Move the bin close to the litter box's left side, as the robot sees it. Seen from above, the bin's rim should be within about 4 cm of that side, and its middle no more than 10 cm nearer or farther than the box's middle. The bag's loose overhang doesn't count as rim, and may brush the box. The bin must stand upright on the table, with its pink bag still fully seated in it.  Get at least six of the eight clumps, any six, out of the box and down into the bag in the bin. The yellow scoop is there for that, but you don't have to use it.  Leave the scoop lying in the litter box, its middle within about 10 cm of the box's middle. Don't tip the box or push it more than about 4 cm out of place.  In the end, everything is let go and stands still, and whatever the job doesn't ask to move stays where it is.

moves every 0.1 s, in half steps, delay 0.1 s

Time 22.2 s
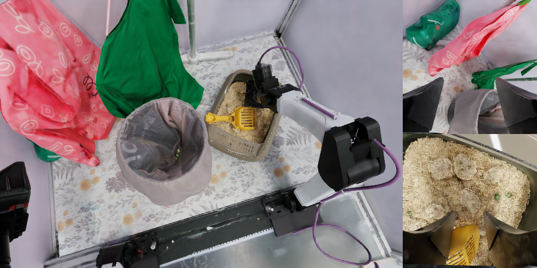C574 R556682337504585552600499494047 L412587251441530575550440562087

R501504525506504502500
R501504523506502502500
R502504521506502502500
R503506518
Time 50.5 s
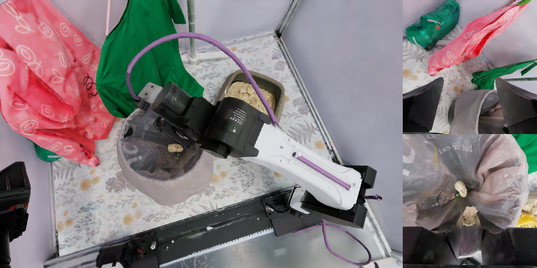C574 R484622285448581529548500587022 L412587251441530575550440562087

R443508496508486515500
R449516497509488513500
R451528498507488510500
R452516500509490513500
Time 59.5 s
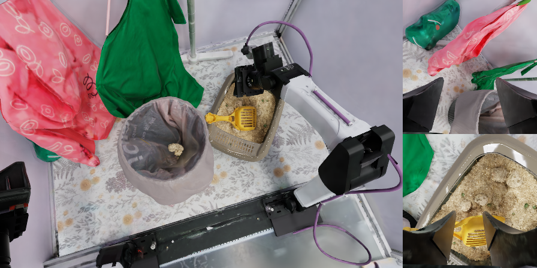C574 R537661337471583547595518526045 L412587251441530575550440562087

R516562509494508498500
R515562506494508498500
R515566504492506498500
R516564503492506498500
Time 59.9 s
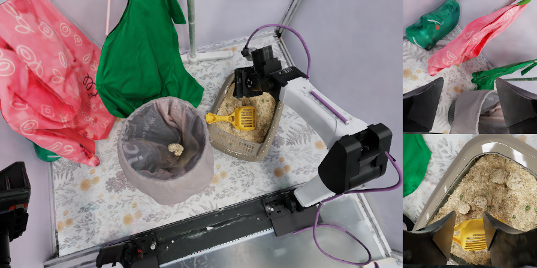C574 R538663338471583548595518526045 L412587251441530575550440562087

R516558503492506498500
R516552503492506498500
R516548503492506498500
R514546502492506498500
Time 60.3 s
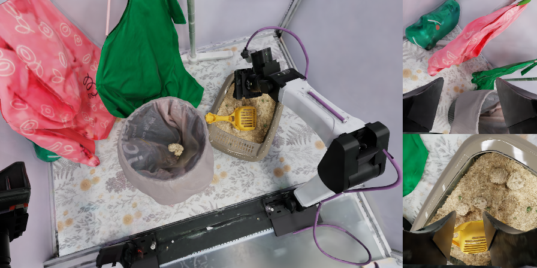C574 R538665338471583548595518525045 L412587251441530575550440562087

R515548500492506498500
R513542498492506498500
R509528496496504499500
R503508503
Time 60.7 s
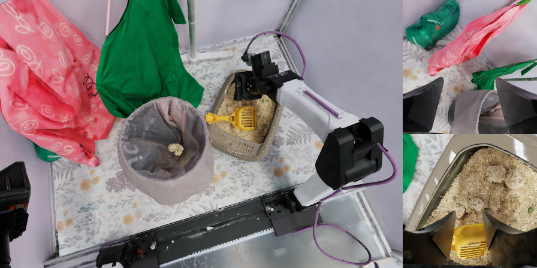C574 R540671338473585545596518523045 L412587251441530575550440562087

R498494506
R499492504
R500494500
R500494500
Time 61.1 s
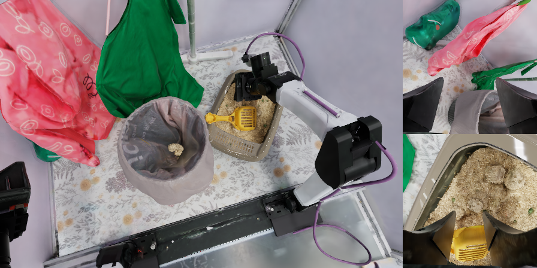C574 R540672338473585546596518522045 L412587251441530575550440562087

R500494500
R500496500
R501496498
R500496500
R501496498
R501496498
R500496500
R501496498
R501512496
R504526493
R505544491
R504546495
R501540502
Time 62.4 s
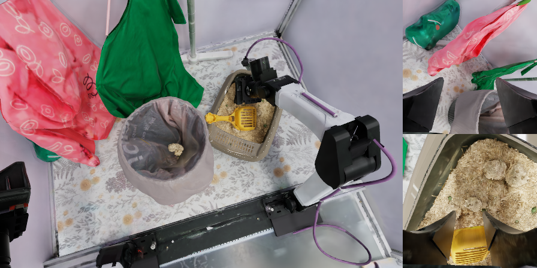C574 R541676336474586544596518522045 L412587251441530575550440562087

R500534506
R500532506
R501532504
R499532504
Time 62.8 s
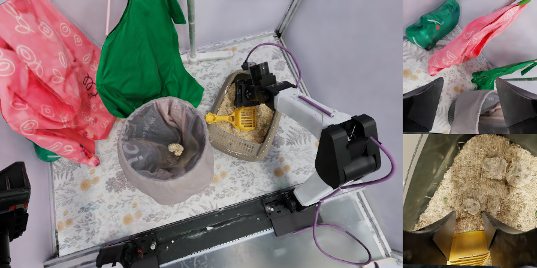C574 R541680336473585546596518522045 L412587251441530575550440562087

R499536502
R500540500
R501544496
R501540496
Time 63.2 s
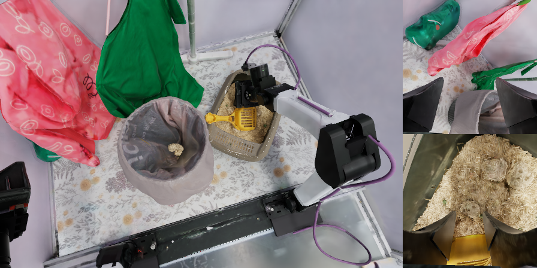C574 R541682336473584548596518522045 L412587251441530575550440562087

R501532498
R500526500
R500522500
R501524498
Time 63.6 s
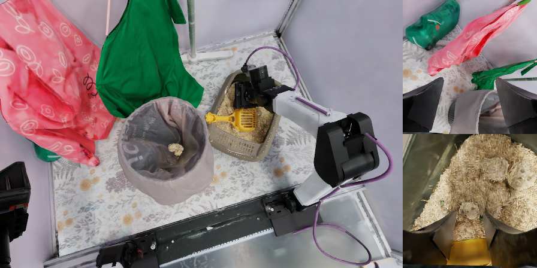C574 R541683336473584548596518522045 L412587251441530575550440562087

R501524496
R501522496
R501514496
R501510496
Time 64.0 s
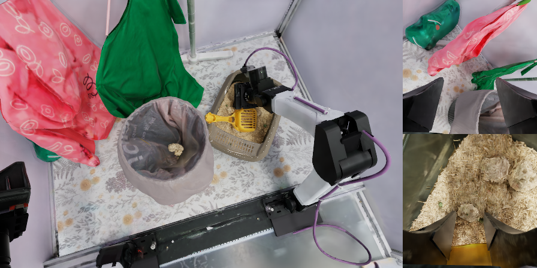C574 R541685336473584547596518522045 L412587251441530575550440562087

R502510494
R502510494
R502510492
R502508492
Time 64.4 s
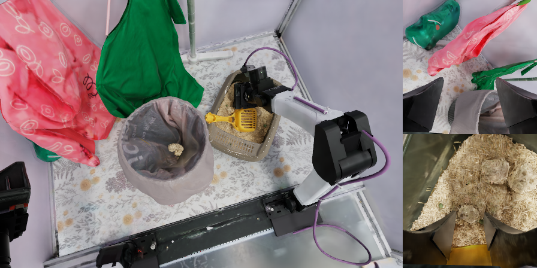C574 R541685337473584548596518522045 L412587251441530575550440562087

R502508492
R502508492
R502508492
R502508492
R502508494
R502508494496500499494
R502508494496500499494
R502508494496500499488
R500508492496498499488
R498506491496498499488
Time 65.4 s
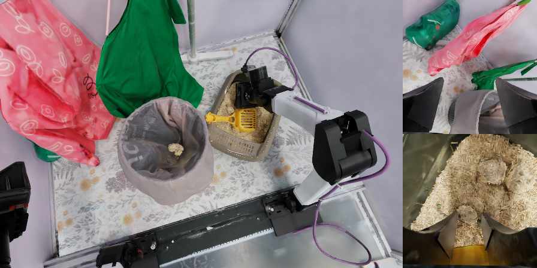C574 R542685337474584548596517522034 L412587251441530575550440562087

R496506491496498499488
R495504490496498501488
R495504490496498501488
R496504493496500501494
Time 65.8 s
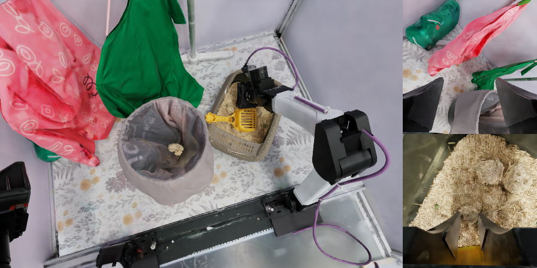C574 R542685337475584548596517522027 L412587251441530575550440562087

R496504493496500501494
R496496501496500501494
R493488510496500501504
R490478520
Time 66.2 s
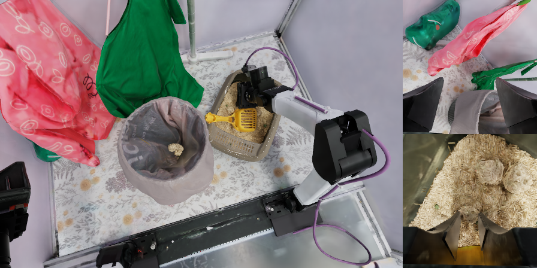C574 R542685337475584548596517522027 L412587251441530575550440562087

R485470529
R486442525
R488414519506498502500
R481368509512492503500
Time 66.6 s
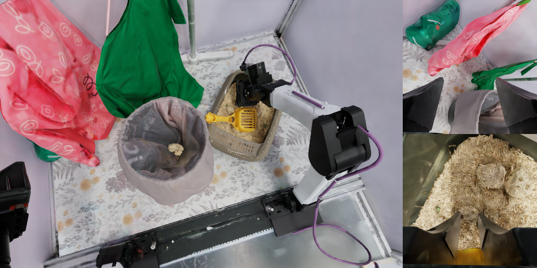C574 R542685338476587542596517521027 L412587251441530575550440562087

R469326506519486506500
R469332514522488509500
R469350520526490510500
R461346505530482511500
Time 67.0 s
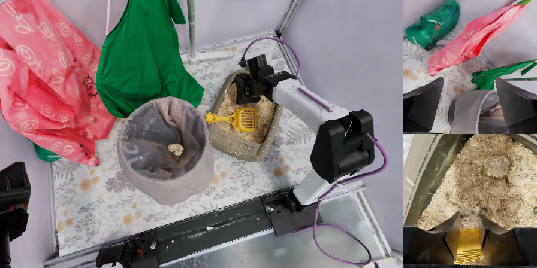C574 R540675336475589539596517523027 L412587251441530575550440562087

R450334487531472509500
R452342492531474509500
R458352509534480512500
R456342502536476513500
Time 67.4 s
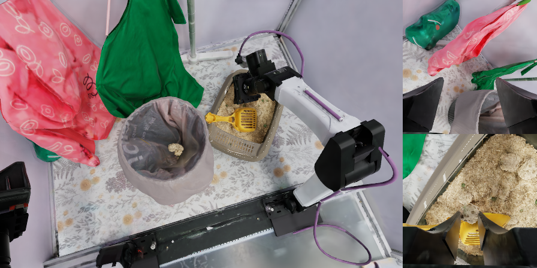C574 R536665332470588538593518533027 L412587251441530575550440562087

R448330485536470513500
R450342487534472512500
R459356496534480512500
R458346488533476514500
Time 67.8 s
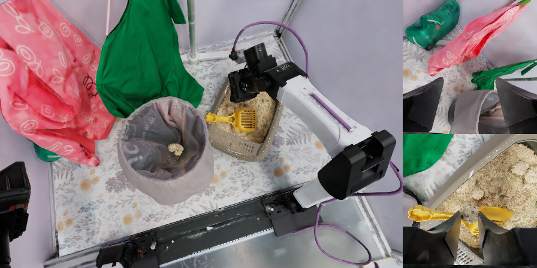C574 R530655329464585538588517544027 L412587251441530575550440562087

R451330475534468512500
R452340480533470514500
R462360487533478514500
R464354475532476513500
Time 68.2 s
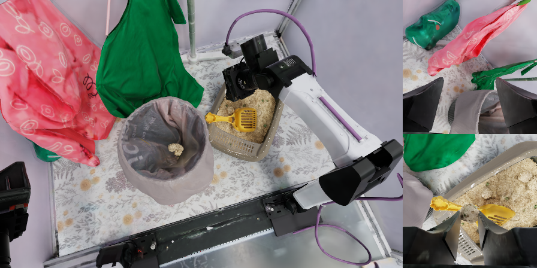C574 R524644326458583538582516555027 L412587251441530575550440562087

R454334466533468514500
R454340472533470516500
R443330460537464517500
R445338446532462513500
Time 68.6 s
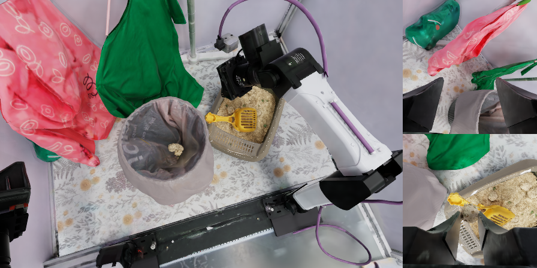C574 R518631322452579538574515565027 L412587251441530575550440562087

R457360454528470512500
R439356445531468515500
R434376433526466512500
R428388427524468511500
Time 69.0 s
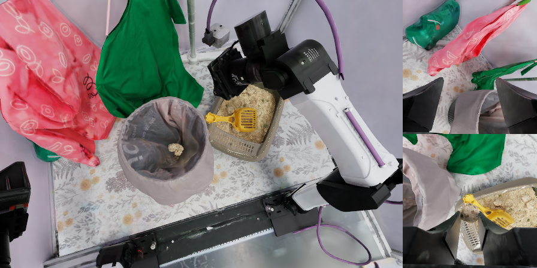C574 R510617315444575535563511577027 L412587251441530575550440562087

R423394428526470512500
R437412430524476511500
R460424453520486510500
R458436459521490513500
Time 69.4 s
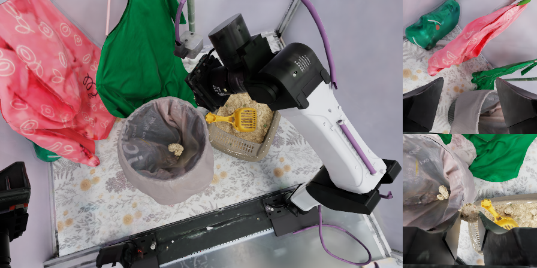C574 R498609304437573528549509587027 L412587251441530575550440562087

R454444457521494513500
R440448447523494515500
R448448458520496516500
R447460466518500516500
